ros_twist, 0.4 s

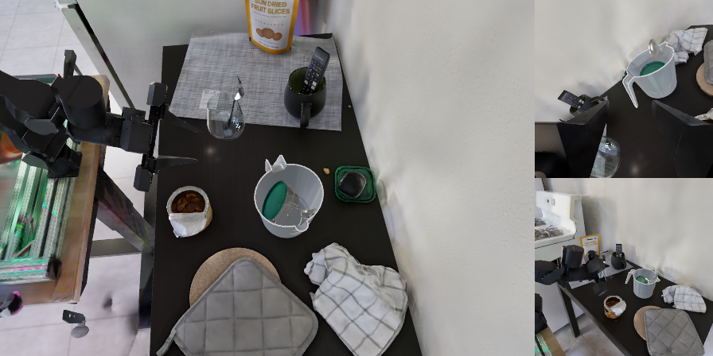R 320 -63 182, 94 -8 -33, -26 -80 -54, 50. Camera 432 -410 714, 3 45 -89, 100 -7 0

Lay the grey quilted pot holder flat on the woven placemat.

twist: {linear: {x: -0.051, y: -0.245, z: -0.068}, angular: {x: 0.80, y: 0.11, z: -0.80}}
gripper: {position: 0.052}
